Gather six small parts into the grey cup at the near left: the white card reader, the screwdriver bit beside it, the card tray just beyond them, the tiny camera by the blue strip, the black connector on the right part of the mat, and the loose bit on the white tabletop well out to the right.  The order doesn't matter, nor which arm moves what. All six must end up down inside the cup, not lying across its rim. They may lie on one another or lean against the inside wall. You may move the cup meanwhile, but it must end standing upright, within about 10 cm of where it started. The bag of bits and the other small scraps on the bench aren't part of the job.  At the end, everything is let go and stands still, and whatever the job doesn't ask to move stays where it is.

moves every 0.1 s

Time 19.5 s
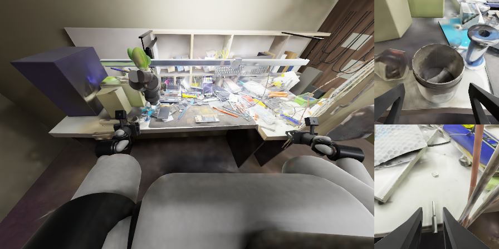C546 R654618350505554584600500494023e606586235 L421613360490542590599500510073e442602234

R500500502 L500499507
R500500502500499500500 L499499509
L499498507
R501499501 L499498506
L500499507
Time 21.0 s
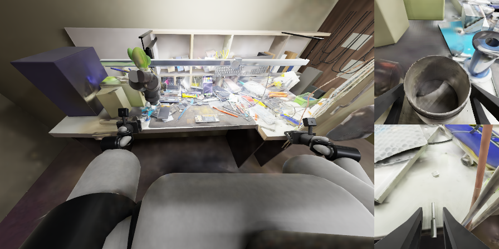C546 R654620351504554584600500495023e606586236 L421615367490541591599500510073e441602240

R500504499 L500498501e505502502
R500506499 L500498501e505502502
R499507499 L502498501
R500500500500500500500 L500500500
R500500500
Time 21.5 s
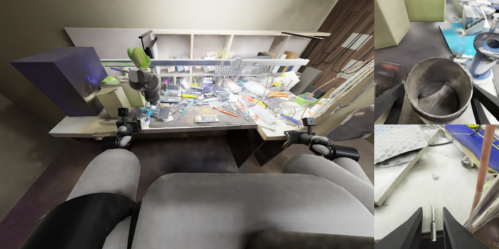C546 R654620352504553585600499496023e606586236 L420614367490541591599501511073e442602241

hold
hold
R500502499
R500503499
R500502499500500500495 L500500500500499500495
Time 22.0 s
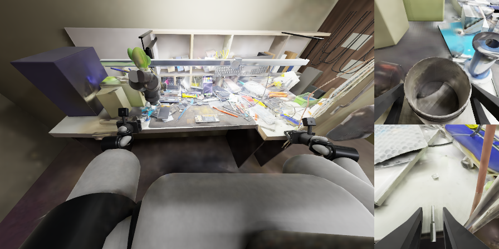C546 R654620352504553585600499496022e606586236 L421614367491541591599501510072e442602241

R500502499499500500495 L500500500500499501495
R500501499499500500492 L499499500500499501492
R500501499500500501492 L500499500500500500492
R500501499500500501493 L500499500500500500492
R500501499499501500495 L500499500500500500492
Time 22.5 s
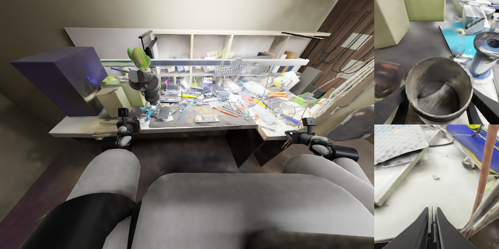C546 R654620352504553585600499497008e606586236 L420614367490541591599501510058e442602241

R501500499499501500495 L500499500500500500492
R500501499500500500495 L500499500500500500493
L500499500500500500494
L500499500500500500495
L500499500500500500495
R500499499500500500506 L500496499500500500506
R500497500 L500494498
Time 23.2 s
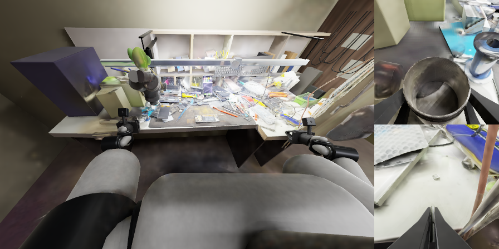C546 R654620352504553585600499497004e606586236 L421614367490541591599501510055e442602241

R500494498 L501493496
R500492496 L500489495
R500490492 L500489493
R500485492 L500491491
R498484495 L499494491
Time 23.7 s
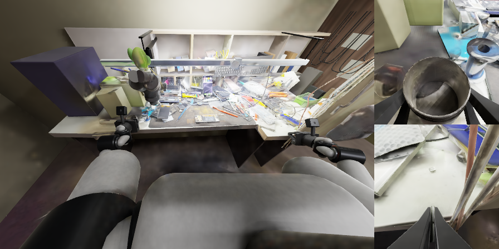C546 R655619348505555584600498495004e606586234 L421610364491541591600501510055e442602239

R497485498 L499496493
R497486499 L500498494
R498486498 L500497495
R498485499 L500496495
R498488500 L499497496
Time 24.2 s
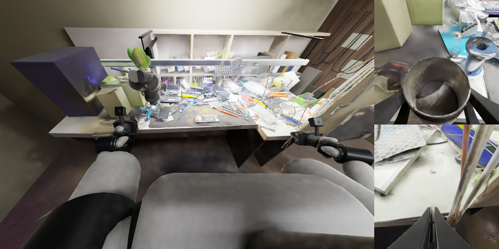C546 R655616347505555584600498495004e606585232 L421609362490541591599501510055e442602238

R498490501 L500498498
R498491502
R498491503
R498492503
R498492503
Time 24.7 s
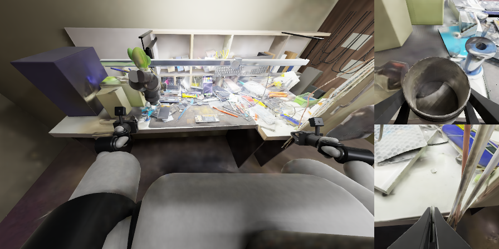C546 R654615346505554584600498496004e606585232 L421609362490541591599501510055e443602237

R499493502
R499495501
R499497501
R500498501
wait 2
R499495495 L513499499500504500500
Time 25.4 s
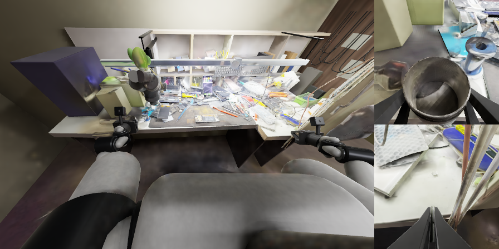C546 R654614347504554584600499496004e605585231 L421608362490541591599501510055e443602237

R499491489 L526499499500508500500
R498488486 L536500500500511500500
R496492484 L541502501500513500500
R496492485 L539501500499513500500
R493489487499500501500 L538499501500512500500
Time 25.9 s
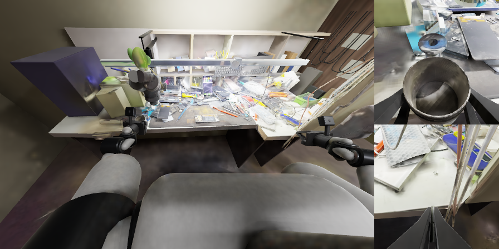C546 R653607340504553585600499496004e604586226 L438609361506541591600500493055e441601235

R488488488498499501500 L539499502500512500500e485490500
R486487489 L540500502500513500500e483489501
R484490494499499500500 L537499503500513501500
R481493499498498500500e493506500 L538498505501513501500
R480492502e495506503 L539496506501513501500
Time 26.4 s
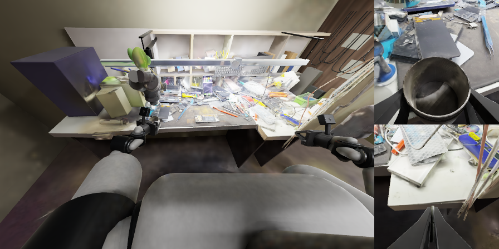C546 R643603337500556583600501499004e601587224 L457610362525542587596500472055e435598237

R482489504499499499500 L538496508501512501500
R482490506499499499500 L538496509501513500500
R482491507499499499500 L537496510501513500500e484487522
R481493507499499499500 L534498511501512501500e484485525
R479494507499498500500 L534498512501512501500
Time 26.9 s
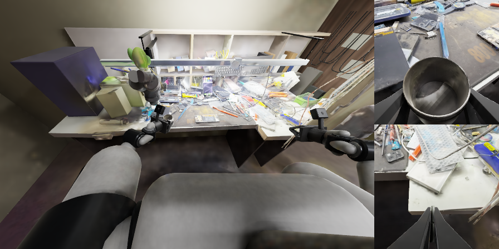C546 R634598340499557582600499502004e601588226 L477609366544542580588499452055e430594246

R479496508498498500500 L533497513501511501500
R479497508 L534496513501512501500
R478496509499498499500 L535495513501513500500
R478497508498498500500 L535496513501512500500
R478497509498498500500 L536496513502512500500
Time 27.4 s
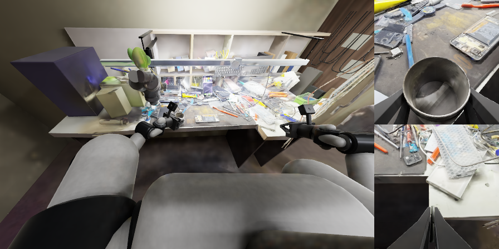C546 R623597344496560580600499505004e601589229 L494610371559543569576500435055e430591259

R475496511 L537496513502512500500e505491530
R480497508499499500500 L527496512501509500500e504491524
R477497509498498500500e505496509 L519501511501506500500
R473497511498498499500e507495512 L517508511501504500500
R466498513498496498500 L513514505
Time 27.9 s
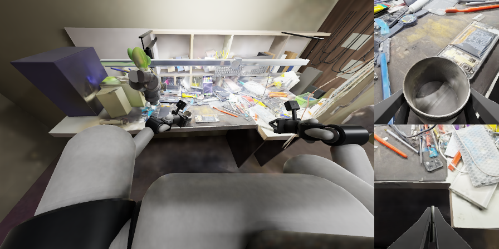C546 R610596349493562578600501509004e602589235 L505613376566542562568500427055e433589268

R469495513498497498500 L508511501
R470495513498497499500 L503505500
R472494512 L503504498
R481496508500499499500e504496511 L502504498
R485497506499499500500e505494509 L502503498
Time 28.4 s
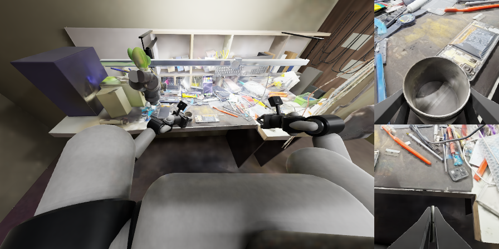C546 R596595353490564576599500513004e602590243 L505614377567541562568501427055e434590269

R487497507499498499500 L502504498
R488498507 L502503498
R491499505 L501502498
R494499503 L501502498
R495499502499500499500 L501502499
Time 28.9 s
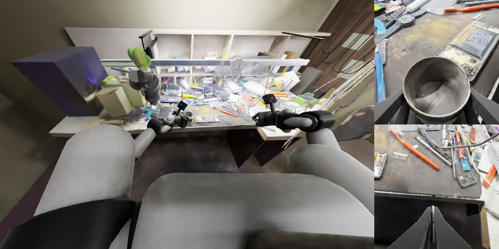C546 R592595356489565575599499515004e603589247 L506614377567541562568501426055e434590269

R494500502 L502501499
R493500503
R493499503499499500500
R493499503
R496499502
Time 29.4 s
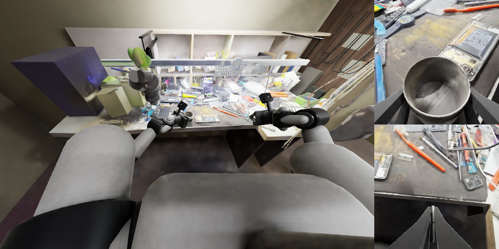C546 R588594357488566574599499516004e602590250 L506614377567541562567501426055e434590269

hold
hold
hold
L500501499500500500519
L500501499500500500519
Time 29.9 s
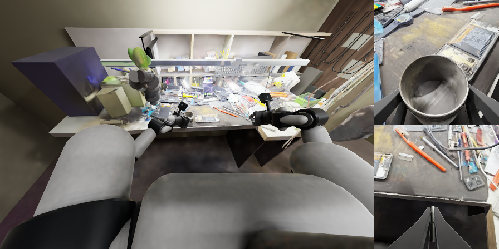C546 R588595357488566574599499516004e602590250 L507615376568541561567500426066e434590269

L498498501500500500512
L497493504
L498494503
L498494503
L487492493502499499500
L477489483503498499500
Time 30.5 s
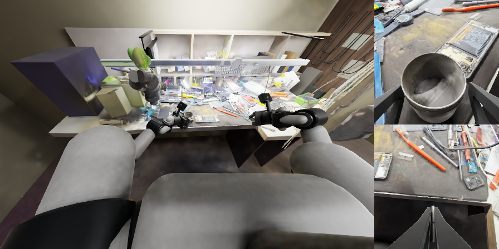C546 R588595357488566574599499516004e602590250 L504613375568540562567501426072e433590266

L471493476502498499500
L471500474500498498500
L470499476501498498500
L481500483
L482502483
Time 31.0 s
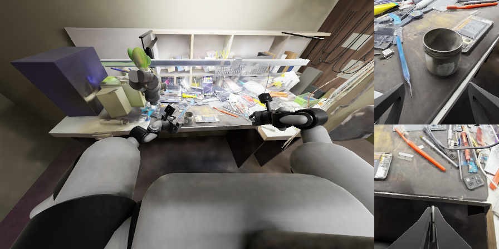C546 R588595357488566574599499516004e602590250 L490611365567537565570501428072e423586253

L477497482501499498500
L475497481
L483503481499500499500e485483482
L492503487e488485491
L491500492501500500500
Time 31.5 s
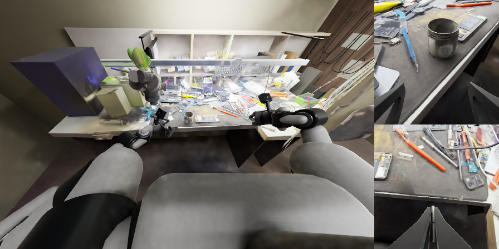C546 R588595357488566574599499516004e602590250 L481609358567535565570500428072e417581245

L489497494
L491500491
L495501491500500499500
L496499493
L496499494e495491496
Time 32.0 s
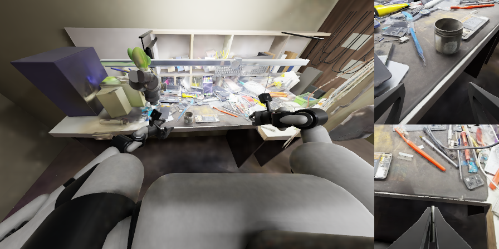C546 R588595357488566574599499516004e602590250 L477608356566533567571501429072e416580241

L496498494500500498500e494490496
L495500495
L496501496
L498500497
hold
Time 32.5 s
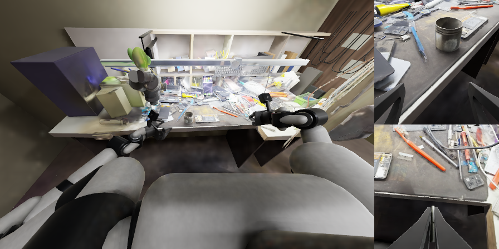C546 R588595357488566574599499516004e602590250 L475608355566532567571500430072e415577239

L501499499
L501498499
L501498499
hold
hold
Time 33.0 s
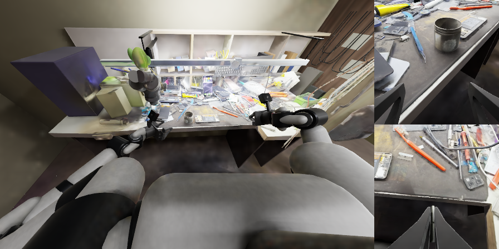C546 R588595357488566574599499516004e602590250 L475608354567532567571500430072e415577239

hold
B503500505
B506499511
B509499516
B511498518
B511498519
B511497519
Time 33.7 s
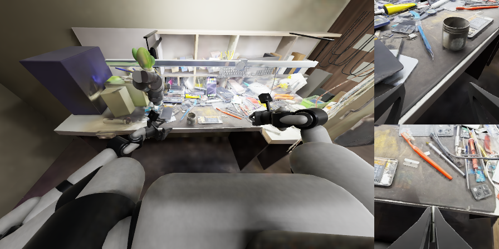C547 R587593357488566574599499517004e602588250 L474606354566532568572500430072e414575238

B511497519
B511497519
B511497519
B511498519
B511498519
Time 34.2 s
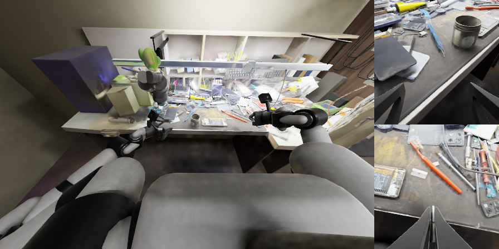C547 R587599354488566574599499516004e601594247 L474612351567532567571500430072e414581235

B511498519
B511497519
B511497519
B511497519
B511497519
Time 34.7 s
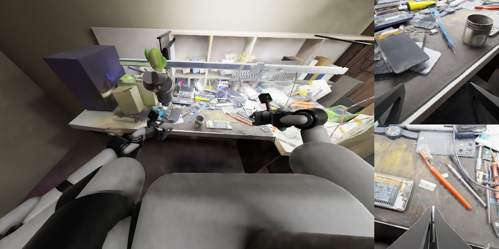C547 R587595357487566574598499517004e603590250 L474609353566532568572500431072e416578236

B511497519
B511497519
B511498519
B511498518
B511498519
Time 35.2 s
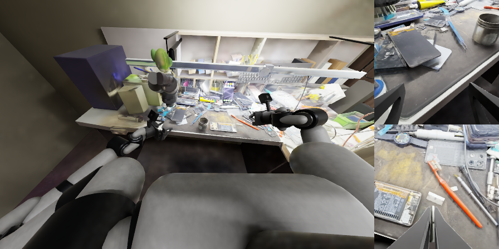C547 R586596356488566574599499516004e600591249 L473610353567532567571500430072e413579237

B511498519
B511498519
B511498519
B511498519
B511498519
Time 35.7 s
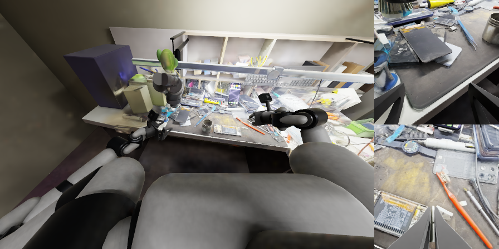C546 R587598358487566574598499517004e603593251 L474611353566532568572500431072e416581237

B511498519
B511499519
B511499518
B511499519
B511498519
